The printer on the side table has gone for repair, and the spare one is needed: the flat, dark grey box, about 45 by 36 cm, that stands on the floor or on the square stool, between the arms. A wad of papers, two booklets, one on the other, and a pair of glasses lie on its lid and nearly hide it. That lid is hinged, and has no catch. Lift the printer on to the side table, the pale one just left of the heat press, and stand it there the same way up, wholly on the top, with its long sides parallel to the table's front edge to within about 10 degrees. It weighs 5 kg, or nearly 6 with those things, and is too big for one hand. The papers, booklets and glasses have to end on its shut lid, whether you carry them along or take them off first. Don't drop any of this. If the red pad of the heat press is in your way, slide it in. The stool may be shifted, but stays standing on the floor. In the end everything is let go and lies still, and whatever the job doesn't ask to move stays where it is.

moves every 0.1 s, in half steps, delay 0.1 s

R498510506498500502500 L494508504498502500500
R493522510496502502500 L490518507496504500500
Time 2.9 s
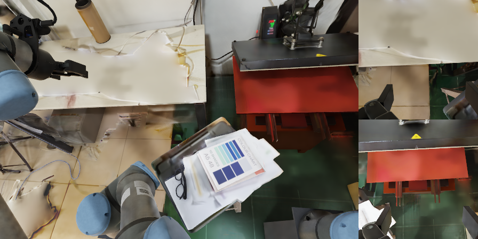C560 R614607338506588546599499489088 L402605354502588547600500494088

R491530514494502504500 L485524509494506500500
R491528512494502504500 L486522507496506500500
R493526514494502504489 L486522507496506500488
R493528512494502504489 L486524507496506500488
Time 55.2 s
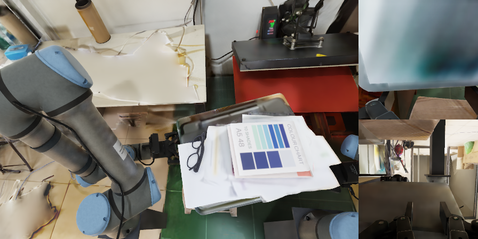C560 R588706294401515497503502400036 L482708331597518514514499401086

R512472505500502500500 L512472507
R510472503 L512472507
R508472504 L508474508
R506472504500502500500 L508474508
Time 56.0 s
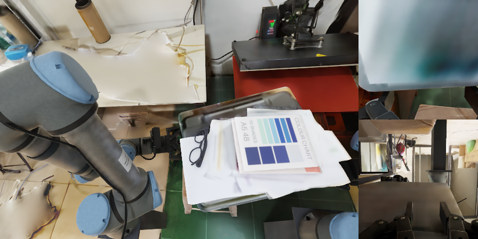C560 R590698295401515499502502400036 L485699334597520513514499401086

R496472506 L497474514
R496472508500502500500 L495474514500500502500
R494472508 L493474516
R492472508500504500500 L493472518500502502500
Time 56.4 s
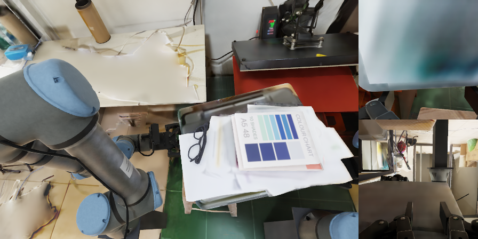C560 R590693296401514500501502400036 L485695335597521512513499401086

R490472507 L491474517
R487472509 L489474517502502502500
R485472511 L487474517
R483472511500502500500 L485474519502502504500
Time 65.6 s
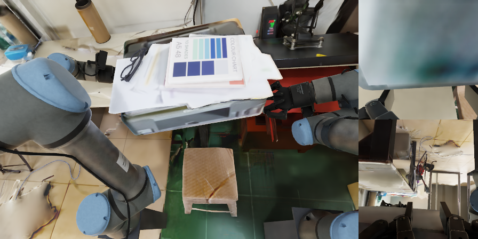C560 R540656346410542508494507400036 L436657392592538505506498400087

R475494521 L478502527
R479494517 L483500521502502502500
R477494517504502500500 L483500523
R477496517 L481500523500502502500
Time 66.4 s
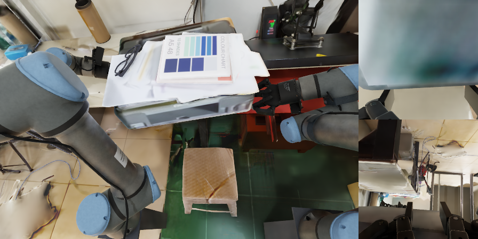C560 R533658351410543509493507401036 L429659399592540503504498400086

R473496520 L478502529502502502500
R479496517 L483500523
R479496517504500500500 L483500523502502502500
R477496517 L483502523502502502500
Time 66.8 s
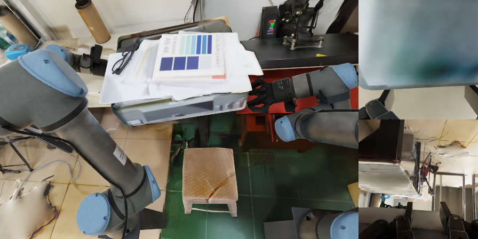C560 R529659354411544510492507401036 L426660403591541502503498400086

R473496520504502500500 L480504527
R477496517 L483502523500502502500
R479494517 L485500521
R477496517502502500500 L483500523500502502500
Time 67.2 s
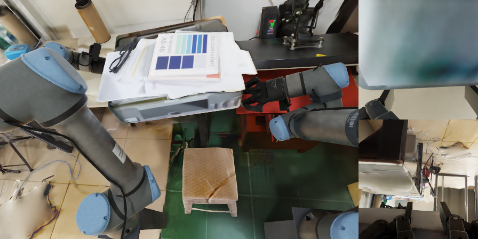C560 R526660357411544512491508401036 L422662407591542501502498400086

R475496519 L480502527
R477496517 L483502523502502502500
R479496517504500500500 L485502521
R477496517 L483502523502502502500
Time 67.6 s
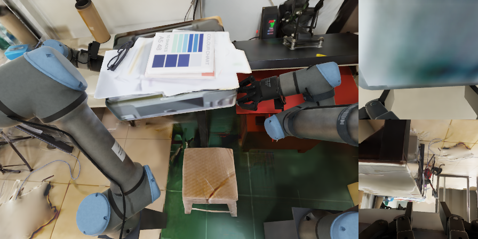C560 R522661360412545513490508401036 L419663411590543500501498400086

R473496520502502500500 L480502527
R479494517 L485500523500502502500
R479496517 L485500523
R479496517504502500500 L485502523500502504500
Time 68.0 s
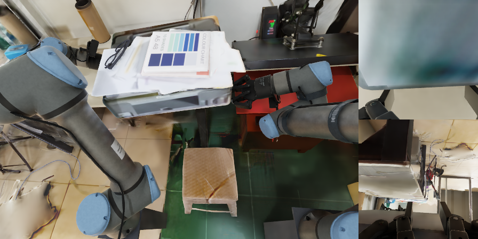C560 R518663363412546513489508401036 L416664415590544499500498400086

R473496520 L480504527
R479494517 L485502521
R479494519502500500500 L485500523502502502500
R479494519 L485500523
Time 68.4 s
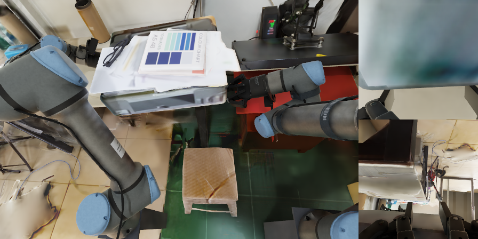C560 R515664365413547515488508401036 L413666419589545498499498400086

R473496520502502498500 L480502529
R479496517 L487500521
R479494517 L485500523502502502500
R479494519504500500500 L485500523
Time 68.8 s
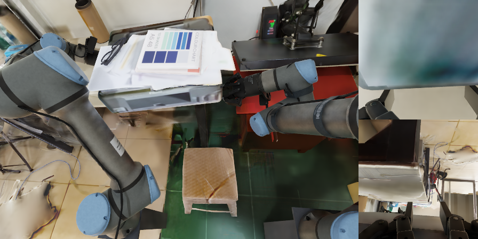C560 R511665368414548515487508401036 L410667423589546497498498400086

R475496523 L482502529
R479494517 L487500521502500502500
R479494519502502500500 L487500521
R479494519 L485500523500502504500
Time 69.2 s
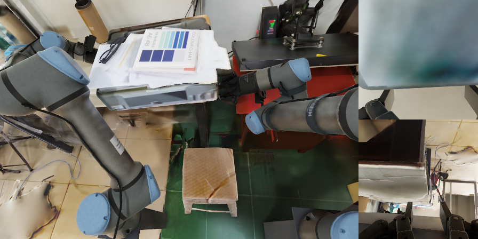C560 R508667371414549516487509401036 L407668427588547496497498400087

R475494525504502498500 L482502529
R481494517 L487500521
R500500500500500500500 L500500500
R500500500500500500500 L500500500500500500500
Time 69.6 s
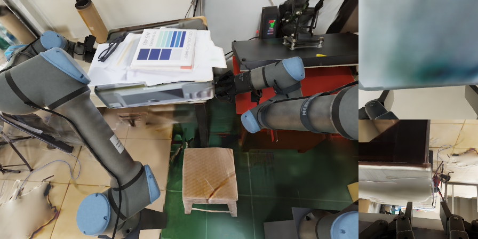C560 R505668374415551517485509401036 L404672429587548495496497400087

R500498500 L502492500
R496494506
R494480506 L502486500
R498464502506500504500 L502492502
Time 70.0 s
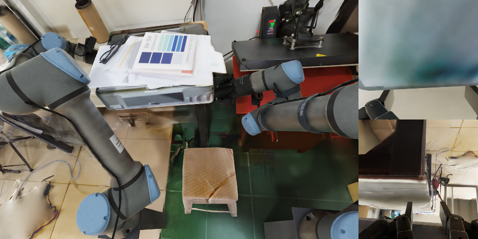C560 R507674373416553516485506401036 L404673429587548495496497400087

R496456506508500504500 L502494504
R487424513514498509500 L500496504
R489394511519498511500 L500486508
R495376510521498513500 L506482498
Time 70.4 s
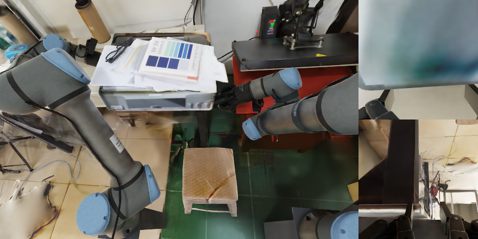C560 R509683370419557514484501401036 L404674429587548495496496400086

R496386508519496513500 L508488494
R498382504519496513500 L512476495
R500400502515498511500 L512472495
R502486496 L506490498
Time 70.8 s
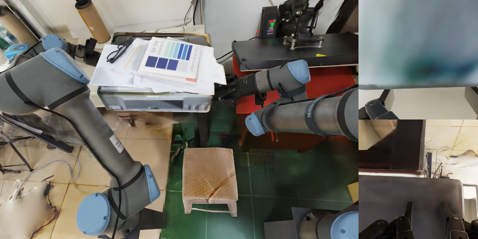C560 R509669371416551517486508401036 L403674429587549496496498400087

R500494500 L506492500
R498494500 L506492500
R498496500 L506492500
R498496500 L506492500
R498496500 L506492500
R498496500 L506492500
R498496500 L506492500
R498496500 L506492500
R498496500 L506492500
R498496500 L506492500
R498496500 L506492500
R506496496500502500495 L506492500
R513496491500506498495 L506492500
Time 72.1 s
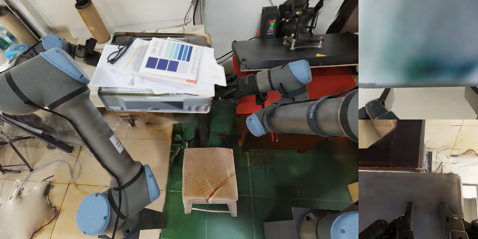C560 R509669371416551517485508401036 L403674429587549496496497400086

R519496483498514498487 L506492500
R521498479496518498491 L506494500
R517498481496516498492 L506494500
R513498479496516496491 L506494500
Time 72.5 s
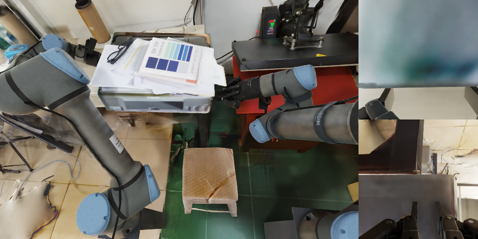C560 R512668368418552523477507403023 L403674429587549496496497400086

R510498475494518496492 L504496500
R510498469494522496492 L504496500
R507498480496514498500 L504496500
R503498480496516498495 L504498500
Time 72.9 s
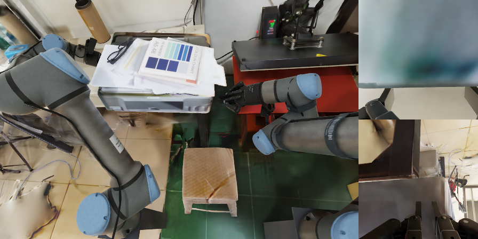C560 R514668363422555530467505406015 L403674429587549496496497400086

R501500478494518496495 L504498500
R500500468494524496495 L504500500
R498498470494524496500 L504500500
R494500470494524496500 L504500500
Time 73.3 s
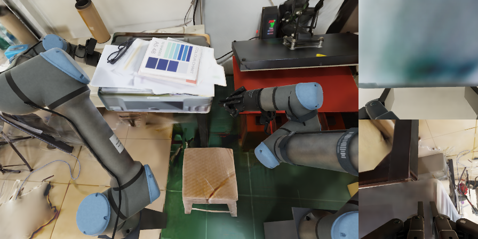C560 R514668359428558537456503410010 L403675429587549496496498400086

R493498476494522496500 L504500500
R489500475494522496495 L504500500
R487500475492524496495 L504502500
R485500477492522496495 L504500498
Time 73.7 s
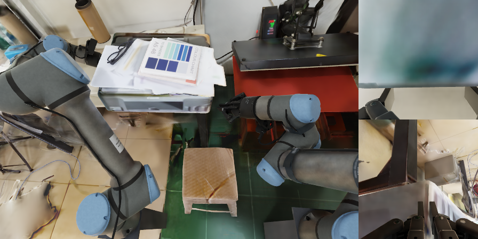C560 R513668354435561545444501417007 L403675429587549496496498400086

R483500481494522496500 L504500498
R479500483494524496500 L504500498
R479502483494522496500 L504500500
R479500487494522496490 L502500500
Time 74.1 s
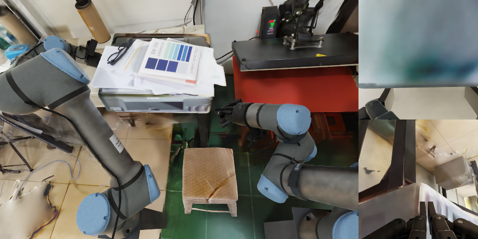C560 R509668350444565551432499426005 L403676429587549496496498400086

R477502489494522494496 L502500500
R473498488494524494496 L502500500
R472498492494522496500 L502500500
R472498496494522498500 L502500500
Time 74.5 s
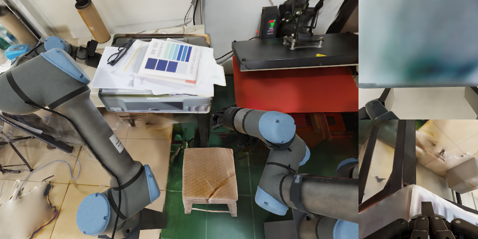C560 R505669348454569556423499437001 L403677429587549495496497400086

R470500498494520496500 L502500500
R480500499496516496500
R482498501498512498500
R484498503498512500500 L504498500
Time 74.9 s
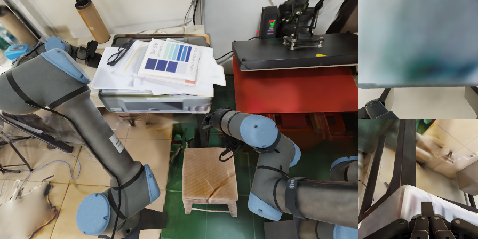C560 R501669347462572558416500446001 L403677429587549495496498400086

R478498505496514498500
R482500505496512498500
R484500505496512498500 L502498500
R488502503498508498500 L502498500
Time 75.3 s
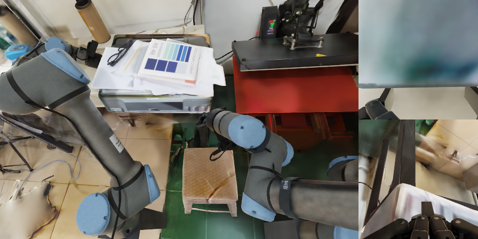C560 R497669348467573559412499452001 L403678429587549496496498400086

R488500503498508498500 L502498500
R490500505498506498500 L504496500
R490500507498508498500 L504496500
R490500507498506498500 L504496500
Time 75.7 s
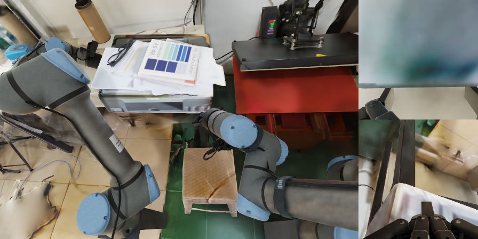C560 R495669349471575560410500457001 L403678429587549495496498400086

R492500506500506498500 L504496500
R492500506 L502496500
R494500504500504500500 L502496500
R494500504498504500500 L504496500
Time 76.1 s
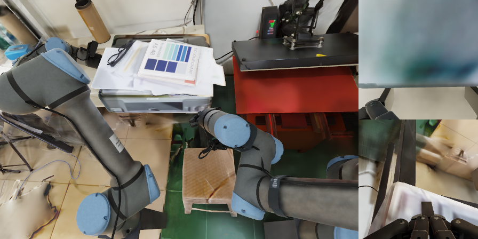C560 R494669350473575561409500459001 L403678429587549495496498400086

R496500504 L504496500
R496500504 L504496500
R498500504500504500500 L502496500
R498498506 L504496500
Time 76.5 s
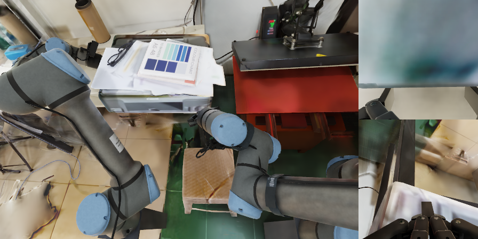C560 R493669350474576560408500461001 L403678429587549495496498400086

R498500506 L504496500
R496500506498502498500 L504496500
R496500506 L504496500
R496498506 L502496500
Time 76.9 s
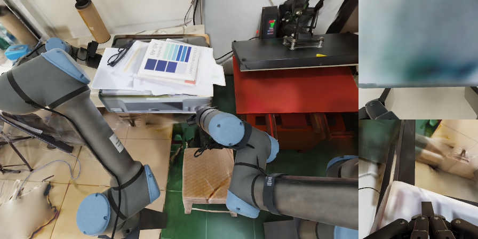C560 R492669351476576560407500463001 L403678429587549496496498400086

R498500504500504500500 L504496500
R498500506 L504496500
R498500506 L504494500
L504494500
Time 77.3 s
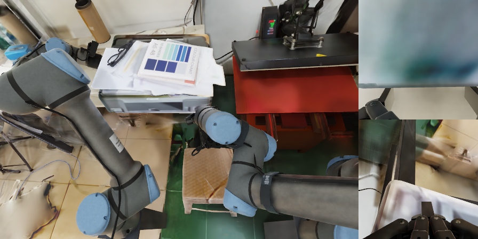C560 R491669351477576561407500464001 L403679429587549495496498400086

L504494500
L504494500
L504494500
L504494500
L504494500
L504494500
L504494500
L504494500
L504494500
L504494500
L504494500
L504494500
L502496500
L502496500500500502500
L502498500500500506500
L502500500500500508500
L502496500499500510500
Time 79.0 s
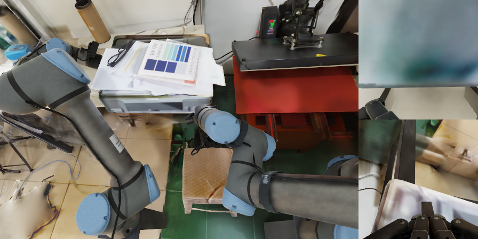C560 R491669352477576561407500464001 L403679429586551495496497400086

L502496500501500510500
L502496500501500512500
L502498500501498512500
L502498500499498512500
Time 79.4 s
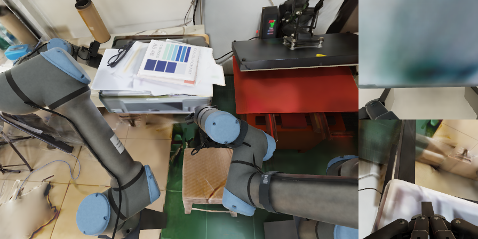C560 R491669352477576561407500464001 L402680429582556496496497400086

L502498500499498510500
L504496500499500510500
L504496500501500510500
L504496500501500510500
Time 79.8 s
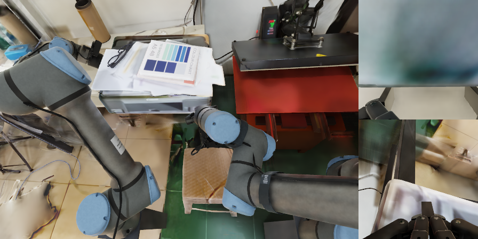C560 R491669352477576561407500464001 L401682429578562496497497400086

L504496500502500508500
L504494500500500506500
L504494500500500506500
L504492500
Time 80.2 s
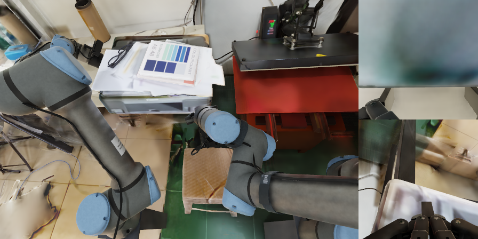C560 R491669352477576561407500464001 L401682429575566496497497400086

L504492500
L502490500
L500490500500500502500
L500492500
L498492502502500504500
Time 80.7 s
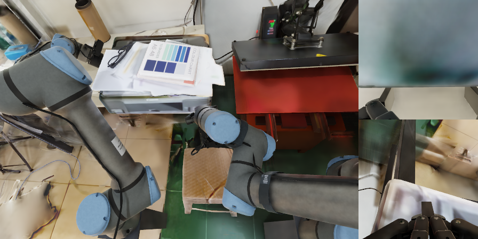C560 R491669352477576561407500464001 L401683429574568496497497400086

L498490502
L498490502
L500500500
L500500500
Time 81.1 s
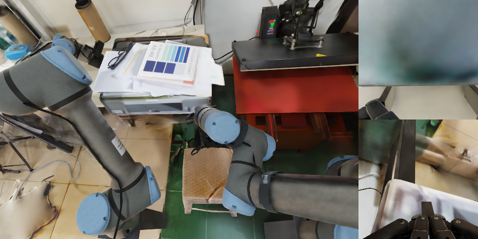C560 R491669352477576561407500464001 L400684429573569496497497400086

L500508500
L512500501
L512500499
L512498499
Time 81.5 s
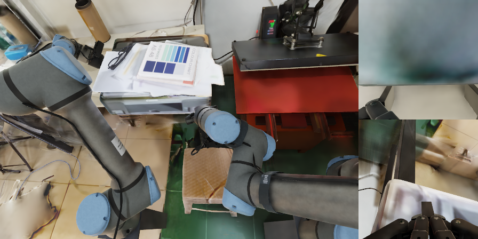C560 R491669352477576561407500464001 L400684429572569497497498400087

L510498497
L510498497
L510498497
L510498497
L510498497
L510498497
L510498497
L510498497
L510498497
L508496498
L506492498
L498492498
L490492499
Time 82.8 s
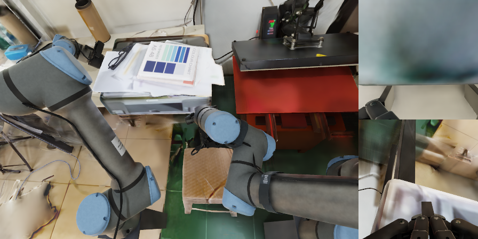C560 R491669352477576561407500464001 L400684429572569497497498400086

L490492499
L488492501
L500500500
L500500500
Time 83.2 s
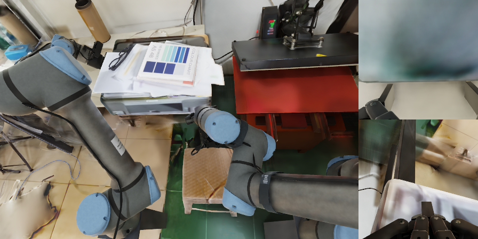C560 R491669352477576561407500464001 L398684429572569496497498400086

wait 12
L492498500
L486494499
L480492501
L500500500
